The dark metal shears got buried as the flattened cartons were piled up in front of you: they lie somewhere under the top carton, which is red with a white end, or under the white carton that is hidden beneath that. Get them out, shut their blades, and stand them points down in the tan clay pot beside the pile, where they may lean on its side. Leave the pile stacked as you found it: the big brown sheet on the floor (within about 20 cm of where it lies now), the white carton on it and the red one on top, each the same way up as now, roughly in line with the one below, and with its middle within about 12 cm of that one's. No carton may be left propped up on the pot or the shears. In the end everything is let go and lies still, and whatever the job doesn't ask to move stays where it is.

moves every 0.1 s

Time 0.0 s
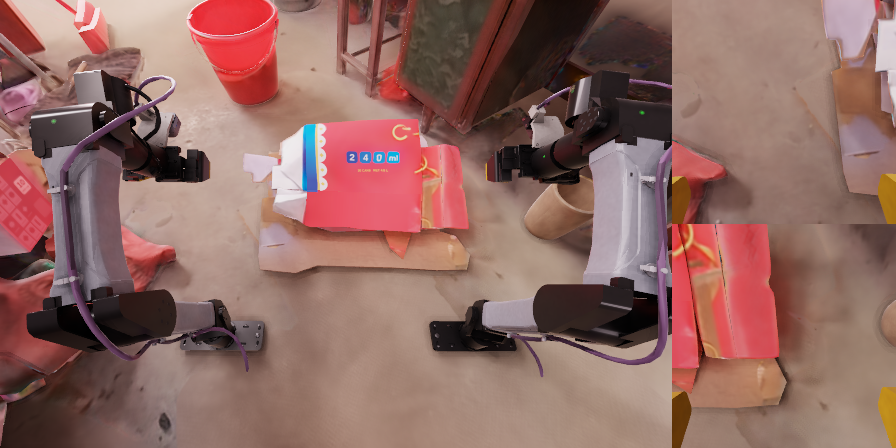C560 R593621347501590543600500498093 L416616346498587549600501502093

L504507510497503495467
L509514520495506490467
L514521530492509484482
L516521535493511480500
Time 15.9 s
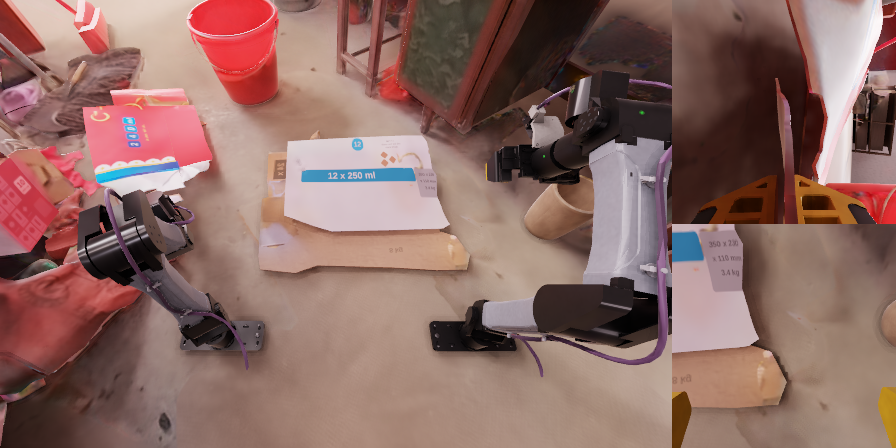C560 R593621347501590543600500498093 L368673370438536569483407533002

L508519505499500492499
L508521504498500493499
L509521503497501493499
L509521502496501494499
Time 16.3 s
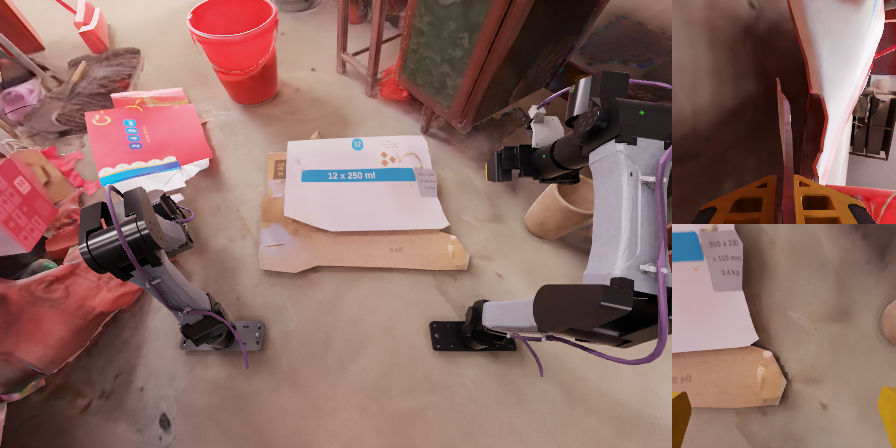C560 R593621347501590543600500498093 L368675372439538569477408531002

L510521502495502494499
L510523502495502494499
L511524501494502494499
L511524500494502495499
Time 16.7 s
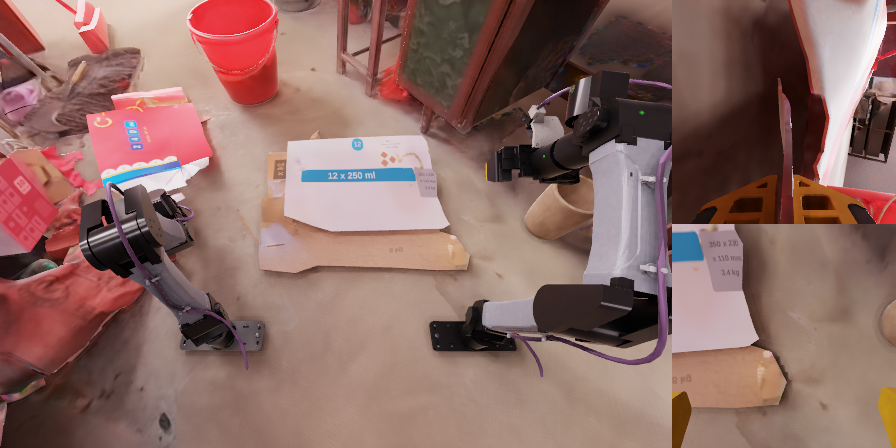C560 R593621347501590543600500498093 L368677373440540569473408530002

L511522498494502496499
L510520497493503497499
L510519497493503497499
L510518497493503498499
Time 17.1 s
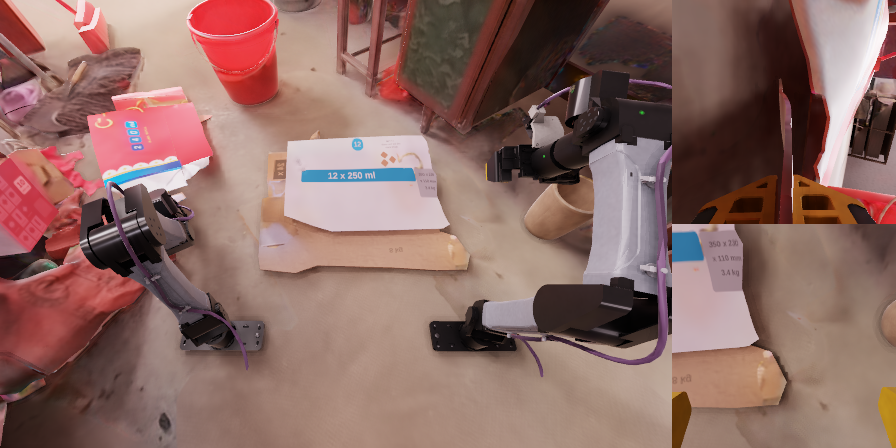C560 R593621347501590543600500498093 L368678373440541569472409530002

L510518497493503498499
L510518496493503498499
L509516496493503498499
L508516496493503499499
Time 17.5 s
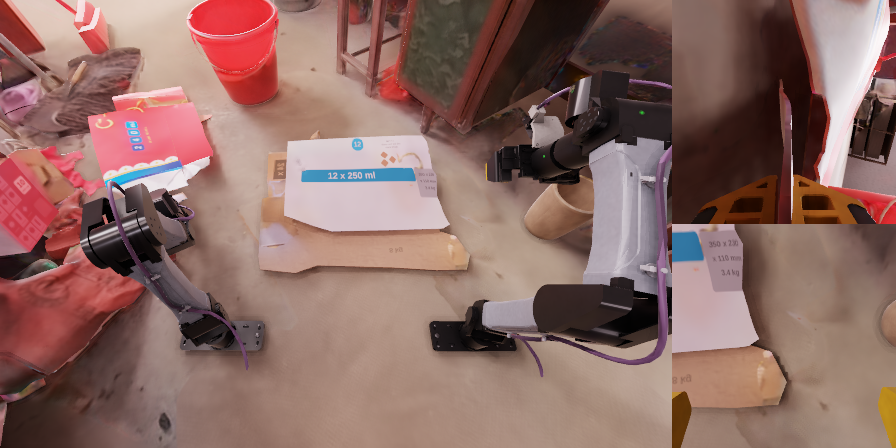C560 R593621347501590543600500498093 L368678374441541569471409530002

L507515495493502499499
L506515495494502499499
L505513495494502499499
L505512495495502499499
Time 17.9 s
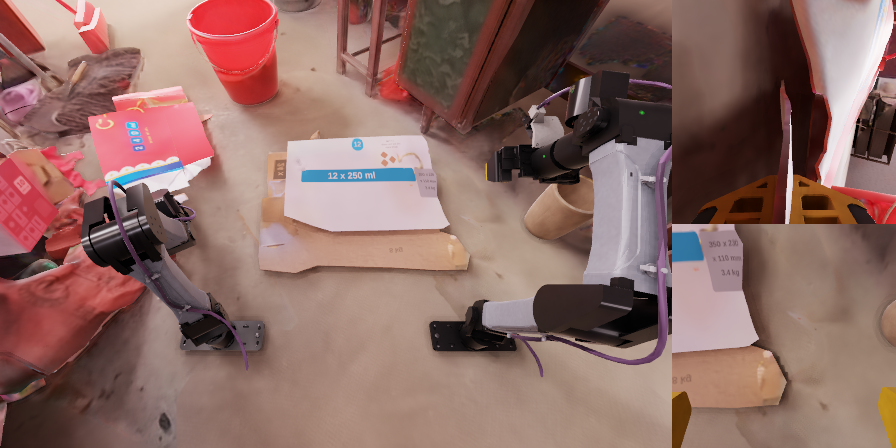C560 R593621347501590543600500498093 L369679374441542569471409531002

L504510495495502499499
L504510495495502499499
L504509495495502499499
L504508496496501499499
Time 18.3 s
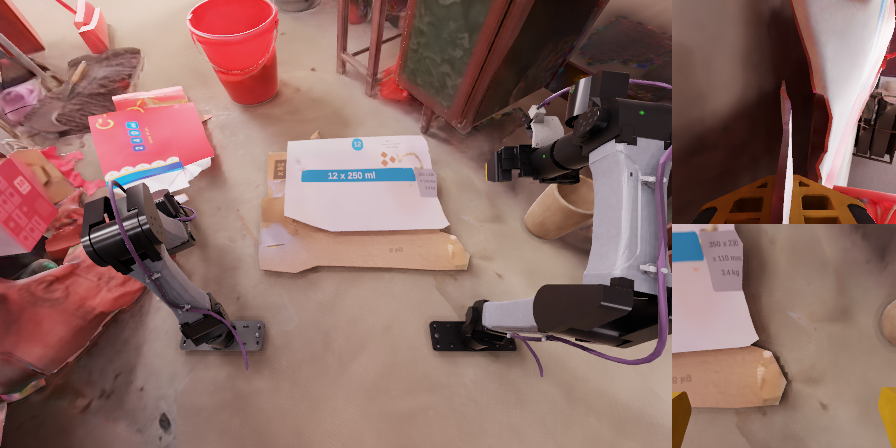C560 R593621347501590543600500498093 L369679374441543569472410532002

L503508496497501499499
L503507496497501499499
L503507497497501499499
L502506497
L502505497
L502505497
L502505498
L501505498
L501504498
L501504498
L501504498
L501504498
L501504498
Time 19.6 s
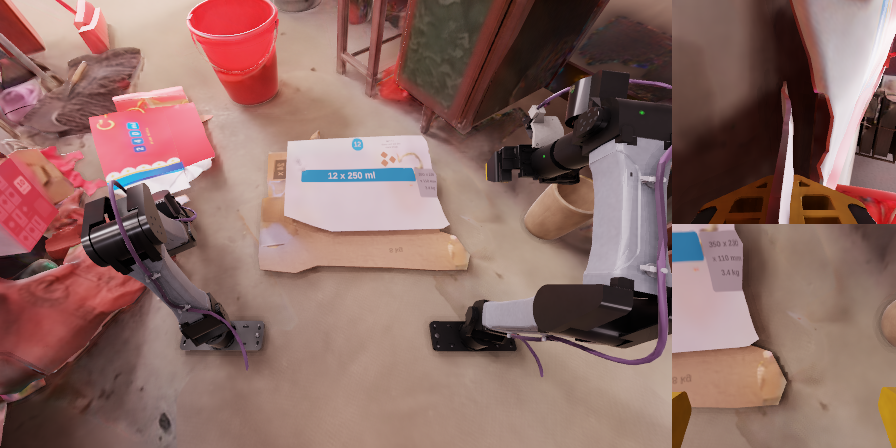C560 R593621347501590543600500498093 L369680373442544569472410533002

L501504498
L501504498
L501503498
L501503499
L501503499
L501503499
L501503499
L501503499
L501503499
L501503499499500500540
L501503499499500500540
L498497501503497499540
L495495502506495497529
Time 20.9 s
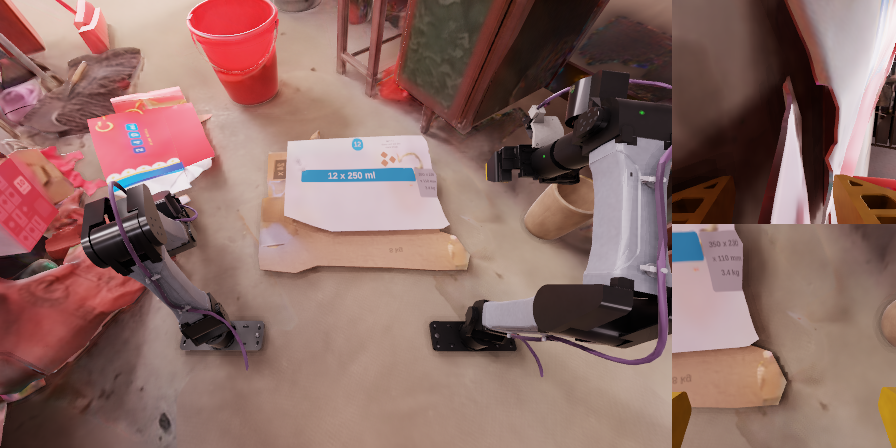C560 R593621347501590543600500498093 L371681373444545569478411540053

L495499500506494495522
L496506498504493493508
L496509496504493493500
L496509496504492492500
